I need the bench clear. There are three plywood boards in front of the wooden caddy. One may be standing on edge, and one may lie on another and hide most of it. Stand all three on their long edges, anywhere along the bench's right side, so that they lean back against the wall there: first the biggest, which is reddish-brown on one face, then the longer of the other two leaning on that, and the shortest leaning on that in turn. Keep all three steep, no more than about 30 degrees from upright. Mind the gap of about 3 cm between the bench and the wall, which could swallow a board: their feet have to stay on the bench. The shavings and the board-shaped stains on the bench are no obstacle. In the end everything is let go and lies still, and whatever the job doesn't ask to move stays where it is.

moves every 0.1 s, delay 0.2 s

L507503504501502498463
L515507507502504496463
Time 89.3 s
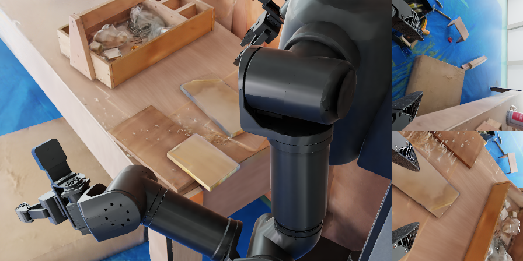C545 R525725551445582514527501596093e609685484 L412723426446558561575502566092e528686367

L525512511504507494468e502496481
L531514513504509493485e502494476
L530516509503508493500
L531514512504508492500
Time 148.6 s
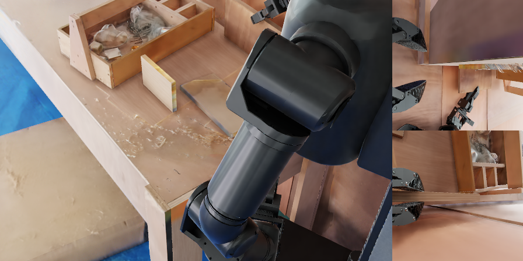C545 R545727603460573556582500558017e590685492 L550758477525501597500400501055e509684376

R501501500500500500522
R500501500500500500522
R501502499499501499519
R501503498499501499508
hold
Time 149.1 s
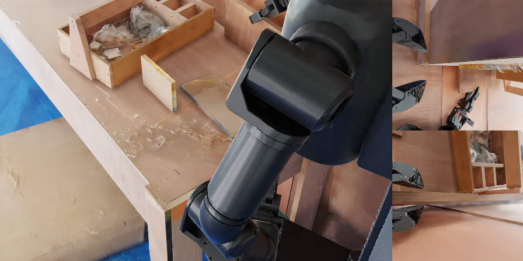C545 R545726604460573556582500558033e590685492 L550758477525501597500400501055e509684376

hold
R500502499
R500502499
R500502499
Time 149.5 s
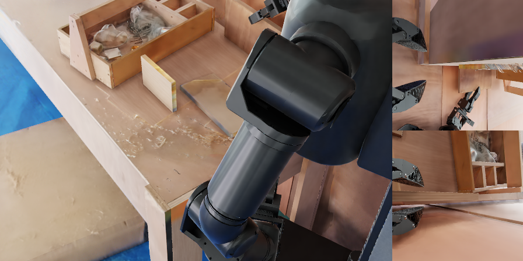C545 R545726604461573556582500557038e590685492 L550758477525501597500400501055e509684376

hold
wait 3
R500488502e504499507
R500464505e511495521
R499443507e516492532
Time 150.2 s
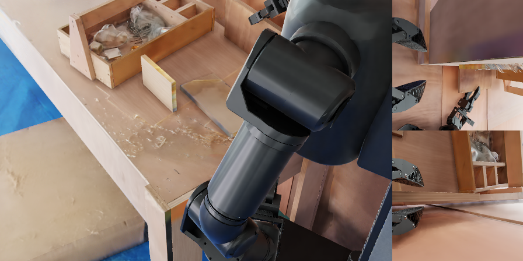C545 R545727603461574555582500557038e590685493 L550758477525501597500400501055e509684376

R497449504503499501500e514492527
R497474501e507496512
R499492501
hold
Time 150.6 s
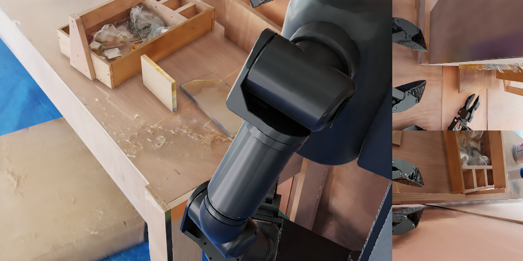C545 R544711604461573555582501557038e595683502 L550758477525501597500400501055e509684376

R500498501
R501498501
R501498501
R500498501
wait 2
R490508497e495502496
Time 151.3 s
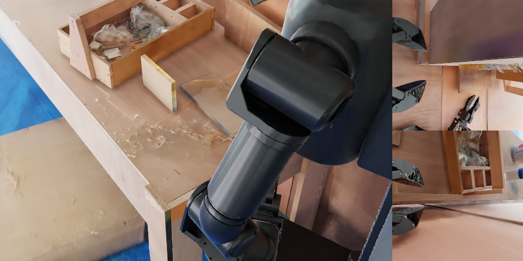C545 R544710604461573556582500557038e594683501 L550758477525501597500400501055e509684376

R467525487e482505484
R445539475e470507474
R447533474e473504477
R472515485e486501490
R493503496
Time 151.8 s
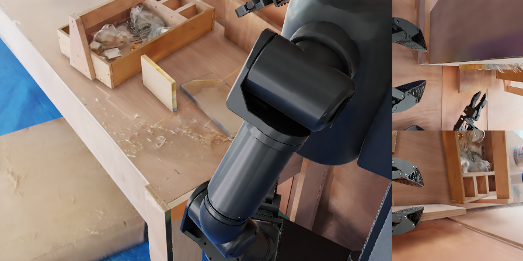C545 R531719599461573557582499557038e589684496 L550758477525501597500400501055e509684376

hold
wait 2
R512504510e507499506
R537509528e521498515
R549510533e526497517
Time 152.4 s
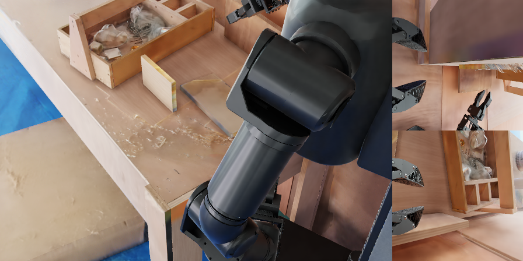C545 R527722597460573556582501558038e587685494 L550758477525501597500400501055e509684376

R533508519e516498510
R509504503
hold
hold
